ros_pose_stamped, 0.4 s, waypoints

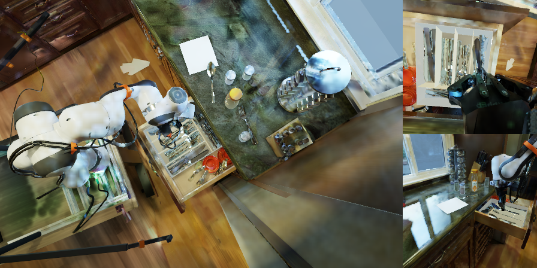R 428 25 -37, -23 -6 -97, -27 96 1, 12. Camera 498 -214 1247, 4 10 -99, 93 -37 0
pose: {position: {x: 0.4278, y: 0.0251, z: -0.0372}, orientation: {x: 0.137, y: -0.983, z: 0.013, w: 0.120}}
gripper: {position: 0.0117}

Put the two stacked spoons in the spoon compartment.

pose: {position: {x: 0.4243, y: 0.0217, z: -0.1020}, orientation: {x: 0.090, y: -0.989, z: 0.009, w: 0.114}}
gripper: {position: 0.0002}
